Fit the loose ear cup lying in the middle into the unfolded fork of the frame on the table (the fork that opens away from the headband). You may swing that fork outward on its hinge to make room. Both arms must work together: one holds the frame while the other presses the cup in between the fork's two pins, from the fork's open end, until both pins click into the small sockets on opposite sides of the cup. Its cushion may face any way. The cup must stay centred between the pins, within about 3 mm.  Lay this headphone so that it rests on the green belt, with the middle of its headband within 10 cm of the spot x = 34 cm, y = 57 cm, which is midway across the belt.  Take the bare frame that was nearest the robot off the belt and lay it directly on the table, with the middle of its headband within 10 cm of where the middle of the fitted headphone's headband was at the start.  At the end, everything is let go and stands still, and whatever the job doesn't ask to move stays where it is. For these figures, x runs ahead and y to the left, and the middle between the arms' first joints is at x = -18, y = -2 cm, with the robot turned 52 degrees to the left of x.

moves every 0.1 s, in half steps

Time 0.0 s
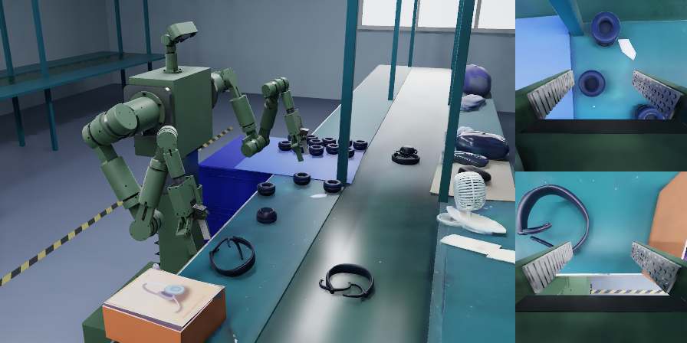C520 R454693596526596492463502407087e408679607 L553687790529595489462501408088e503672815

R500500500504504499500 L493502488
R499502503507506497500 L485504473501500502500
R498502505516512496500 L470508445502500506500
R497502503521516494500e481502484 L460512423503500507500
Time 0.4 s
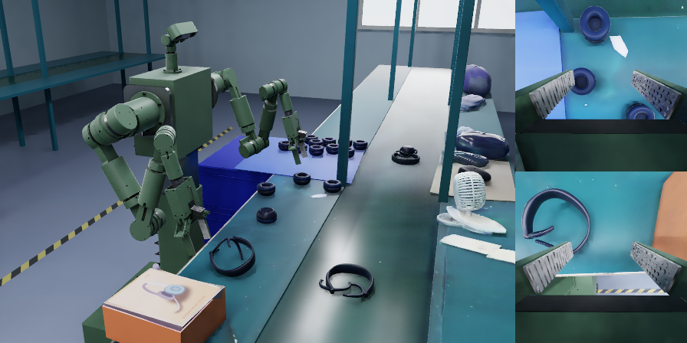C520 R454693596527596497458509410087e408679608 L549688783527596490462501407087e503673811

R498504505527522492500e475504484 L449514402504502509500
R493504503529526493500 L442516389504500511500
R497504508535530491500 L439516386502500512500
R497504508539534491500e484512513 L438518385502502512500
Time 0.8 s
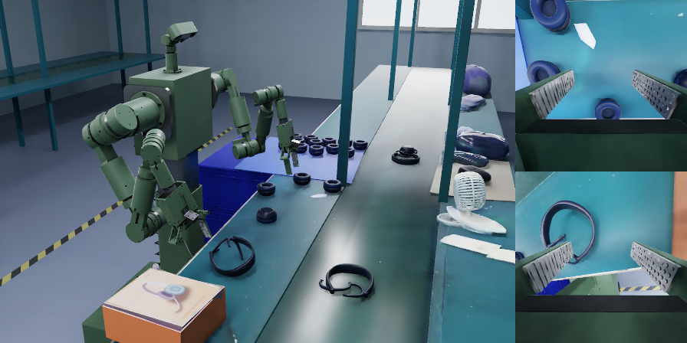C520 R453694597536592515441535427087e405681609 L536692758518598493462501407087e498671792

R495506508543534494500e482508503 L438518385504502511500
R493506505542534499500 L439516386504500511500
R494504507543532505495 L437516387504500511500
R497502508542530509495e496500491 L437518387504500511500
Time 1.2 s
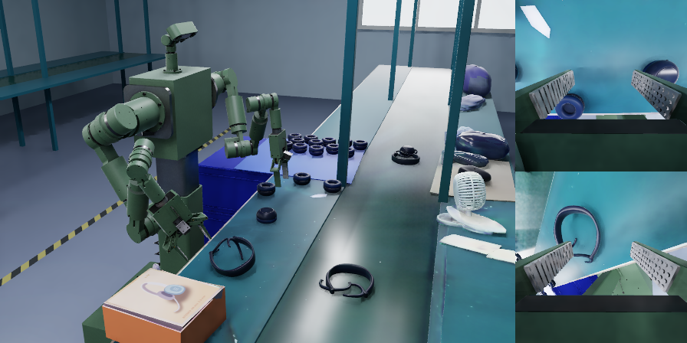C520 R452695599541585534426553459084e406681610 L523696733510599497462501407087e491667777

R498502507543530516495e491498476 L439518386504500511500
R491506504544526524500 L437516387502502512500e485462444
R495502504544524526500 L444512399502502510500e498462456
R498500505544526526500e499492475 L453510413503500507500
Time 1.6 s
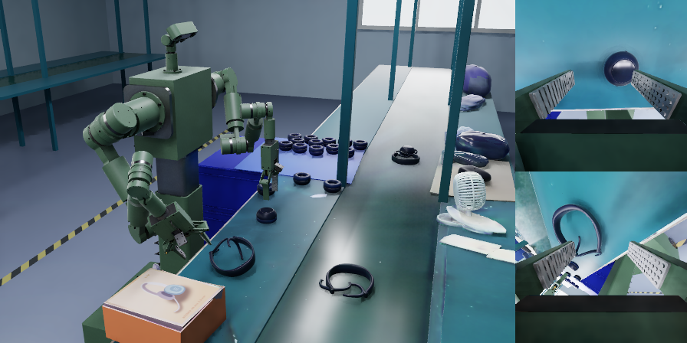C520 R451696600536577553412546493080e407680606 L510700711502600499462500408087e487660765

R498502505542524525500e481498473 L468508439
R493504505540522525500 L479504463501500504500
R495502504537520524500 L492502484e523486500
R497502503534520521500e476500482 L499500496e531492509
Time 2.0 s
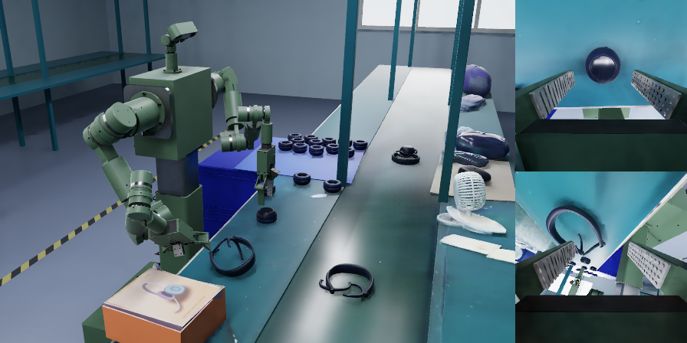C520 R450696601533567567406529517080e407679602 L506701704499600500462499407087e487657762

R497500503528516517500e460504481 L504500500
R493504503524512517500
R498502501517508511500
R501500502511506506500e467502487 Le520494507
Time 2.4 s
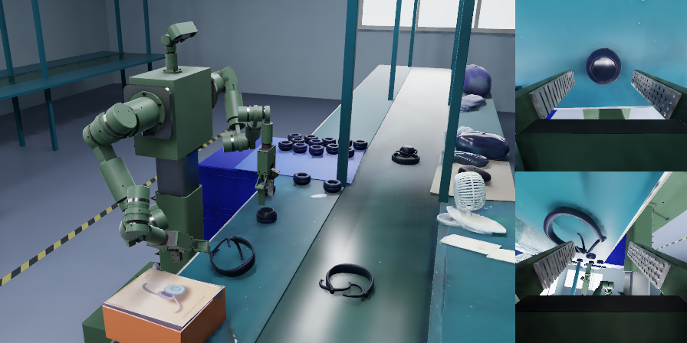C520 R450696602533557575406514531080e401679599 L507701704499600500462500408087e489656763

R498500501505504502500e465502488 Le522494507
R494502500 L503498503
hold
hold
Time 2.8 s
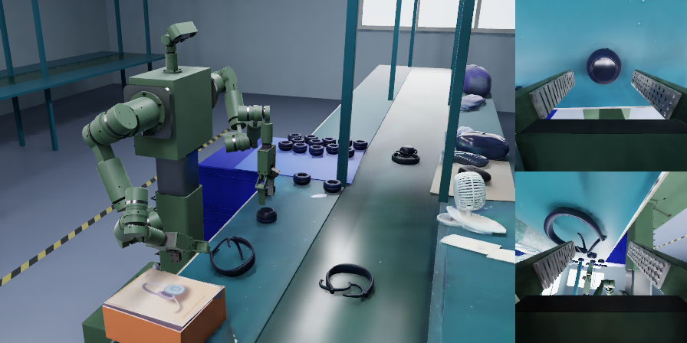C520 R450696602534556575406513532080e397680598 L507701704500600500462500408087e491656763

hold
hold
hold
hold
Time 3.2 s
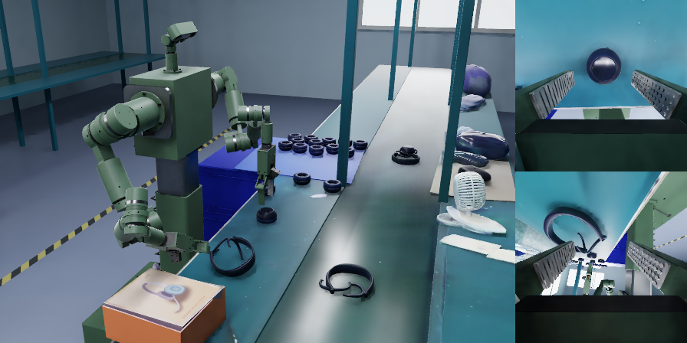C520 R449696602534556575406513532080e397680599 L507701704499600500462500408087e492656764

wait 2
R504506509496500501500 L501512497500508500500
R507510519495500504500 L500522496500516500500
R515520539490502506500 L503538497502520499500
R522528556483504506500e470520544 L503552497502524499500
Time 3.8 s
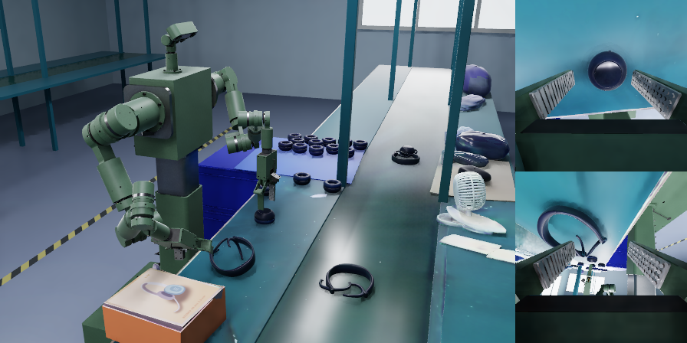C520 R451699606533561572406512533080e398681603 L507705703500600500453500412087e493657765

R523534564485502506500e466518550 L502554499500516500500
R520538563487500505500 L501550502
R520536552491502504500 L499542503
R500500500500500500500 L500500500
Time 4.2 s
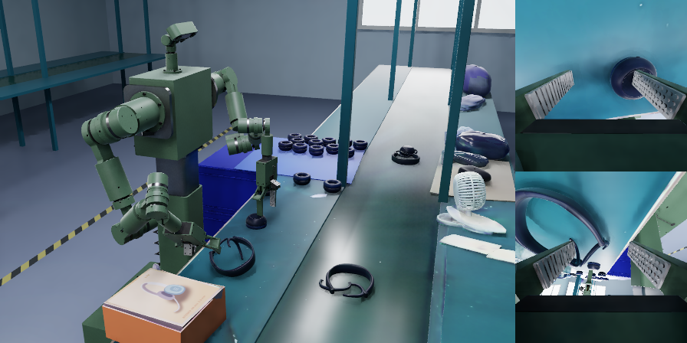C520 R456706618532568566406512533080e393685613 L507711702500600500447500415089e493659768

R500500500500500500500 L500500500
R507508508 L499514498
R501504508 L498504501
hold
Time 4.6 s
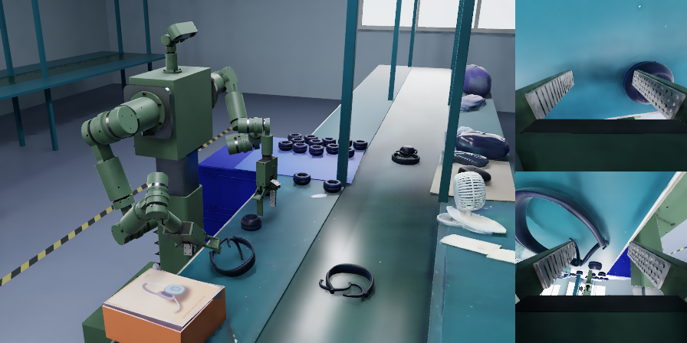C520 R457706619532569565407512533080e393685613 L507712702500600500447500415089e493658767

hold
L500492500
L500484500
L493472494496500501500
L487464488
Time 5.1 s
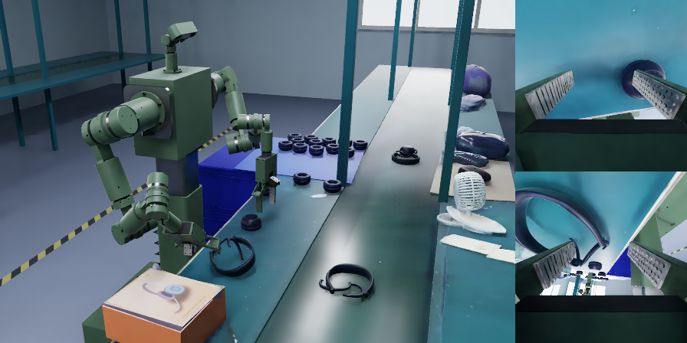C520 R457706619532569565407512533080e393685613 L506707702499600499447499415089e493658766

L470462473493500503500
L457462461487500505500
L450474459487500505500
L449486457487500505500
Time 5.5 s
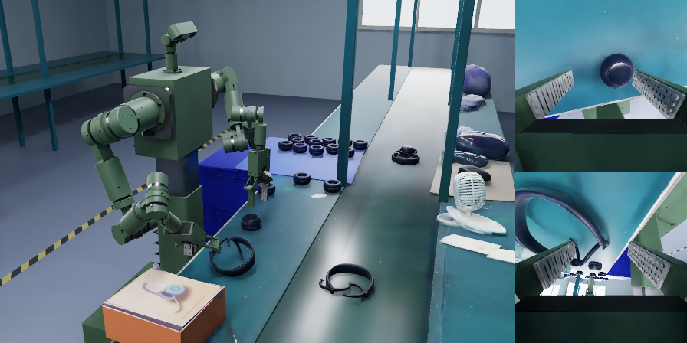C520 R457706619532569565407512533080e393685613 L497701694496599490447490416089e490656763

L462492468491500504500e497500497
L475496480494500502500e506498500
L491498493
hold
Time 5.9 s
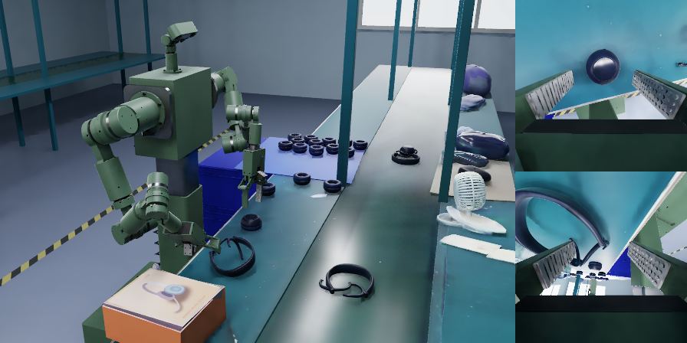C520 R457706619532569565407512533080e393685613 L493700690495599486447486416089e489656762

hold
hold
R496496495 L499512496505504496500
R495492491502498499500 L498522494507506491500
R504510509500498500500 L496538491509508486500
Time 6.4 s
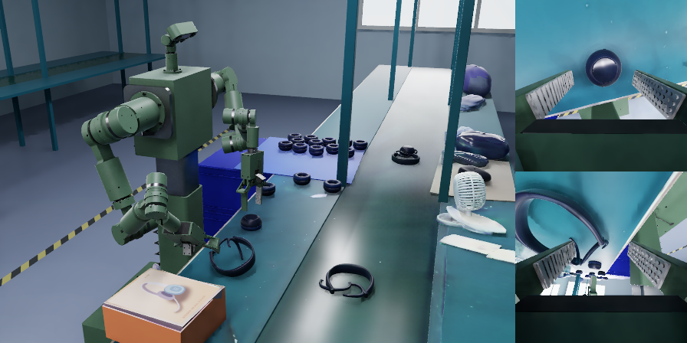C520 R456706618532569566406512533080e393685613 L492703689499600490444492417089e489656761

R513528529 L496554489513510484500
R512530532 L498554494509506490500
R510524526 L501548497
R506516517 L502544499
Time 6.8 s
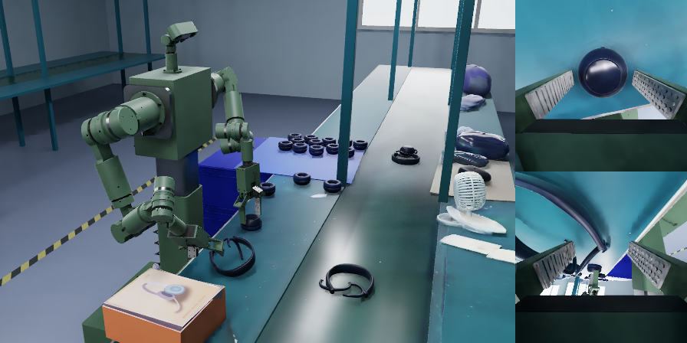C520 R459711624532569565406512533080e391686618 L492714687505600495441499419089e487656761

R504510509 L502538499e479518506
R501504504 L500526500e475516501
L496516500
L500508500
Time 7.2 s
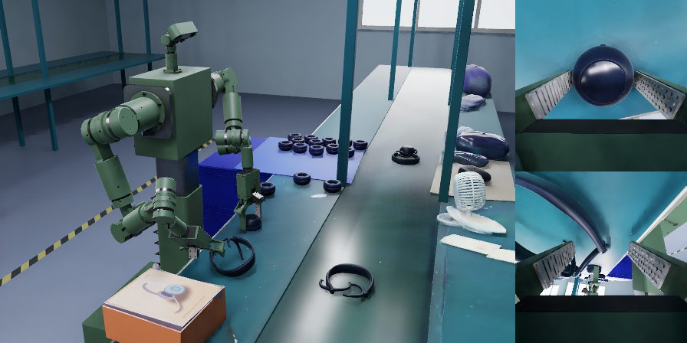C520 R459712624531569565406512533080e391686619 L492719687505600495441499419089e484659762

hold
hold
hold
R500500500498502501460 L500500500502502499460
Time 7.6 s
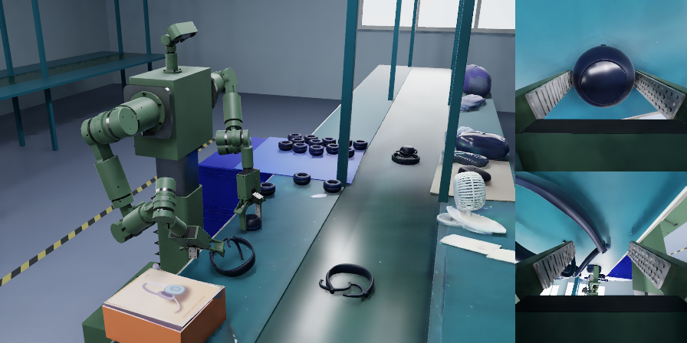C520 R459712624532569565406512533076e391686619 L492720687505600496441499419085e484659762

R500500500498502501460 L500500500502502499460
R499500503500500500460 L500498500499500498460
R500500500500500500460 L500500500500500500460
R500500500500500500469 L500502500500500500460
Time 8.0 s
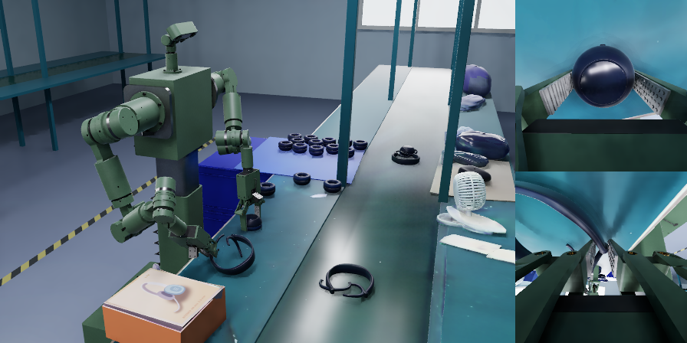C520 R459712625532569565406512533019e391686619 L492719687505600496441499419080e484658762

R500500500500500500481 L500500500500500500460
R500500500501500502484
R500500500500500500484
R500502500500502500484
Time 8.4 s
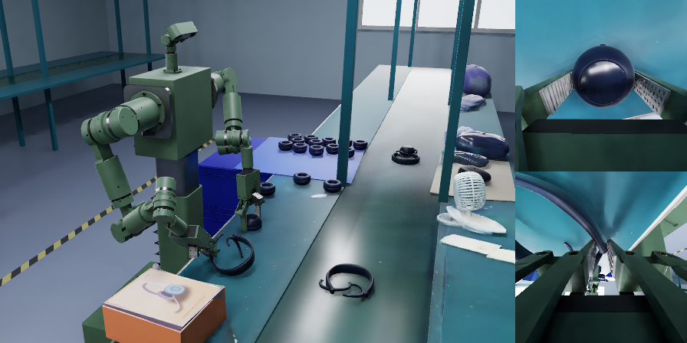C520 R459712625532569565406513532017e391686619 L492719687505600496441499419080e484658762

R498496501 L500494500
R497492499 L500486500
R500480500 L501474497496504501490
R502472499501500502486 L502464495492510501490
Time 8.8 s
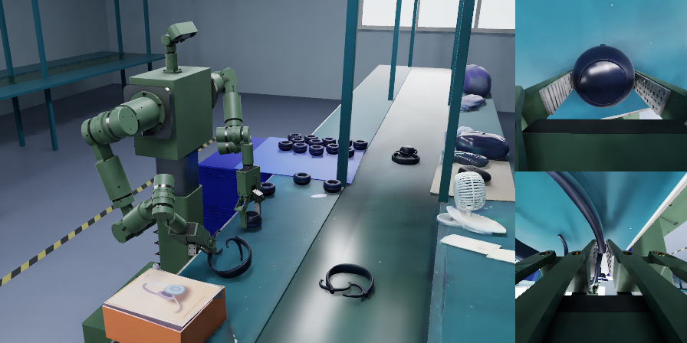C520 R459709625531569565406512533013e392686618 L492715687504600494439498421080e485658762

R504466500500500500488 L505456490482522505490e507516519
R508460503499500498489 L507452484473534508490e514522531
R518464514504498499489 L509454479464544507490
R530470523506496498489 L512454476457552506490
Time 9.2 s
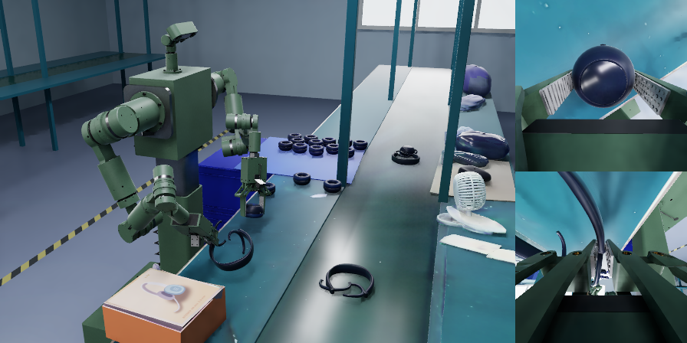C520 R462701627531568567406511533013e398685617 L493705683494596471419478445080e489663770

R545476534507496497490 L515456477452554504490
R557480542509496496490 L515456477449552501490
R560484545510494498490 L515456479447548495490e507538573
R561486547512494498490 L515456479445546491490e501534568
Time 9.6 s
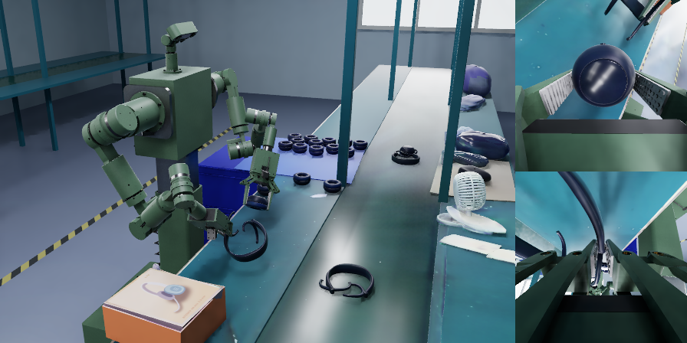C520 R472698634530563571405511530012e406683619 L496696678480581444406468487080e494670784

R561484547512494498490 L511458479444542487490
R561484547512494498490 L514458480442540484490
R555488541509494496490 L513462478444534483490
R546490536507494497490 L512464476447528484490
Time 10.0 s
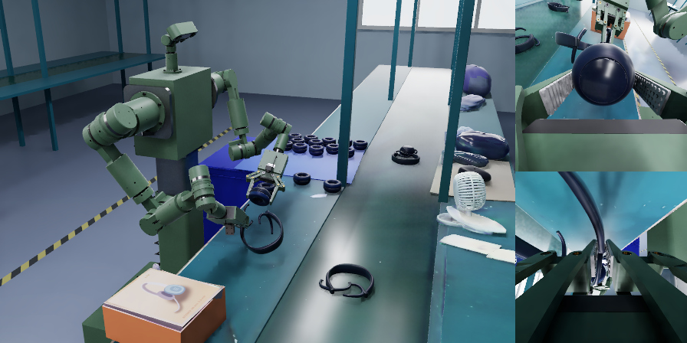C520 R486695645528556578404510527012e414681621 L498685672465550421406486532080e494676798

R531492524506496498490 L504478471456520487490
R519494516 L498490467468514489490
R509498507 L489502466483508494490
L489510466493502498490
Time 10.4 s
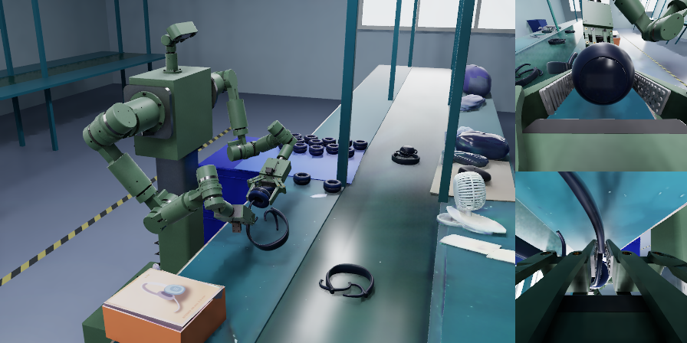C520 R490694647527554579404510526012e416680622 L497683665461536415409500542080e492677798

L491510476
L492508486
L497504493
hold
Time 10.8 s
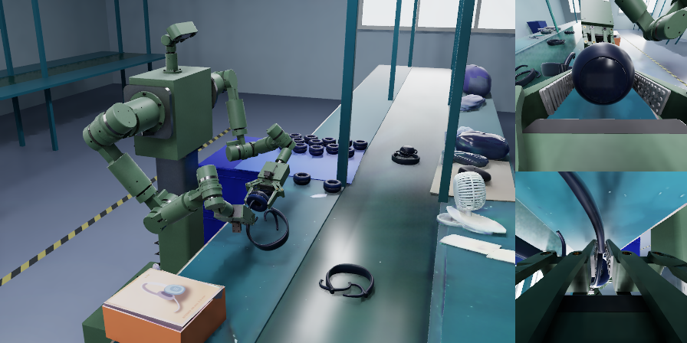C520 R490694647527554580404510526012e416680622 L496685662461536415409500542080e491677796

hold
hold
L501500497500496500490
L504502494501492497490
L505506490500484494490
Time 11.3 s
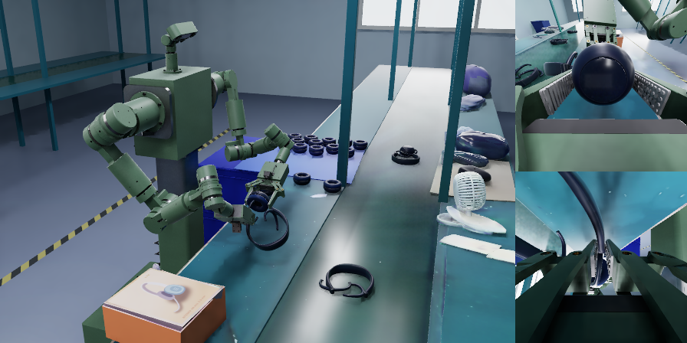C520 R490694647527554579404510526012e416680622 L497685661465537414408502538080e489678797

L507506484499476492490
L501508485499480492490
L498508484500484494490
L499504492501490497490
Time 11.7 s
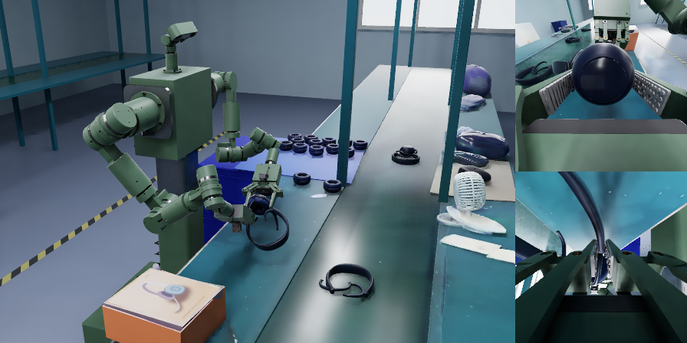C520 R490694647527554579404510526012e416680622 L497687658479538410404507525080e480681797

L497502493
L496504489
L496502491
L497502493
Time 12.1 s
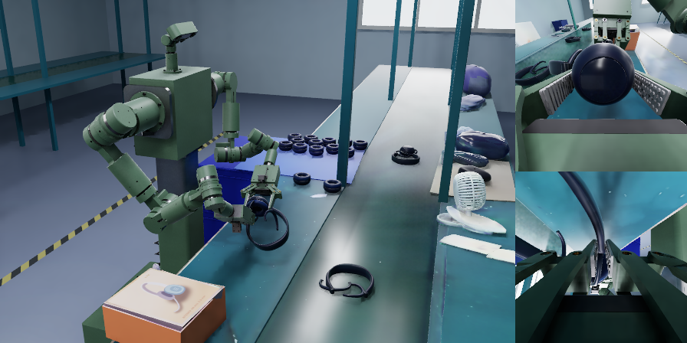C520 R490694647527554579404510526012e416680622 L496688656480538410403507525080e479681796

L497504493
L497504493
L498502494
L498500494
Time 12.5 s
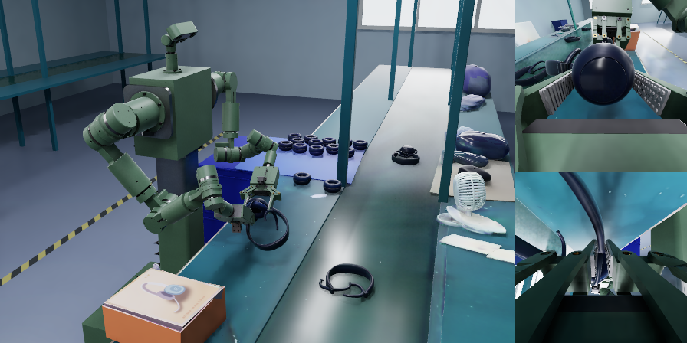C520 R490694647527554579404510526012e416680622 L496689655480538410403507525080e478681795

L497500493
L498502494
L498502494
L498502494
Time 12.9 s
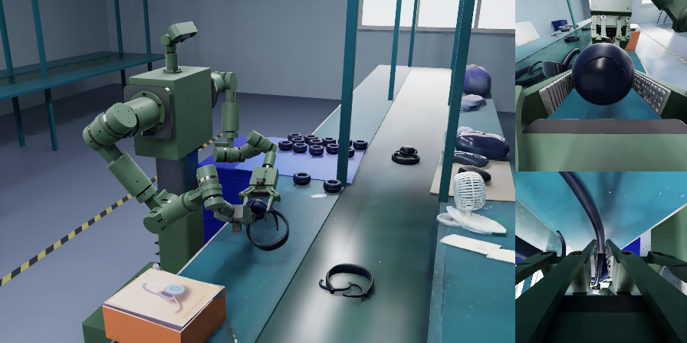C520 R490694647527554579404510526012e416680622 L495689653480538410403507525080e478681794

hold
L501500497
L500500496
L499500496
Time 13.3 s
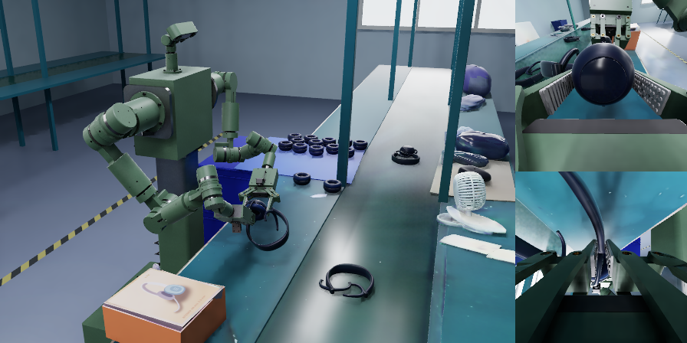C520 R490694647528554579404510526012e416680622 L494690653480538410403507525080e477681794

L499500496
L500500496
L500500496
L499502496
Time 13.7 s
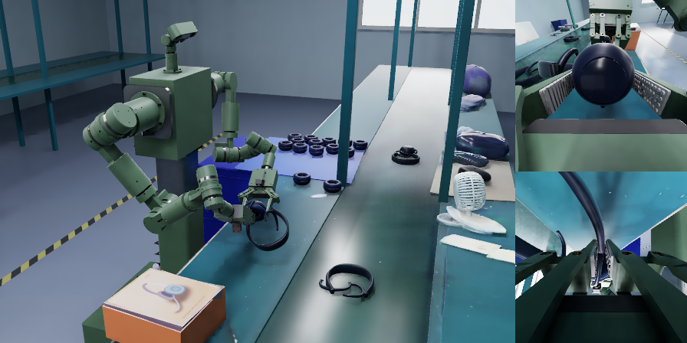C520 R490694647528554579404510526012e416680622 L494690652480538410403507525080e477681793

hold
L499500498
L500500500
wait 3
L501498502500500500514
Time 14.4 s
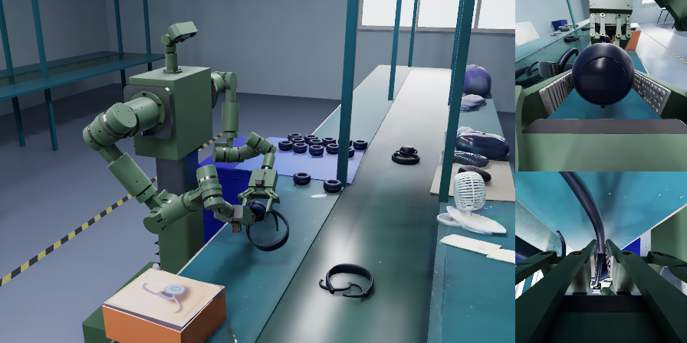C520 R490694647528554579404510526012e416680622 L494690652480538410403507525080e477681793

L501498504500500500506
L501498502500500500506
hold
L502496506
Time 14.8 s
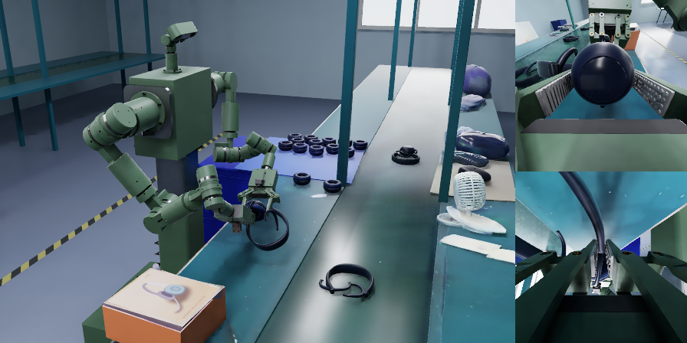C520 R490694647527554579404510526012e416680622 L494690652479538410404507525082e477681794

L504494509
L507490523
L509486535
L512482542
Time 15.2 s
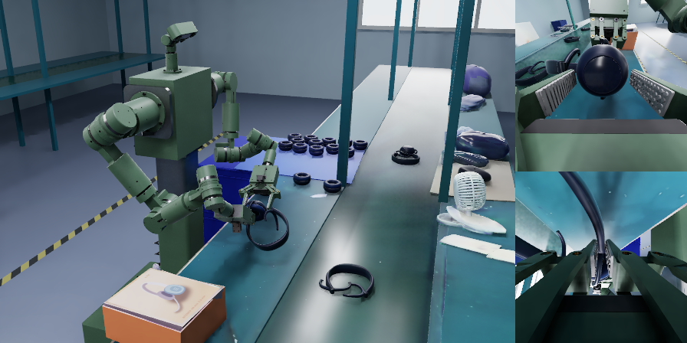C520 R490694647527554579404510526012e416680622 L495687658479538410404507526082e478682797

L512478549
L511482541
L509488529
L503494514
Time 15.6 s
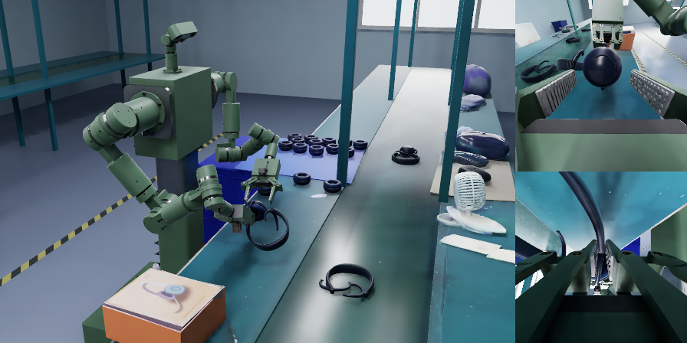C520 R490694647527554579404510526012e416680622 L497684665479538410404508526082e479683802

hold
hold
hold
L505496513
L509494524
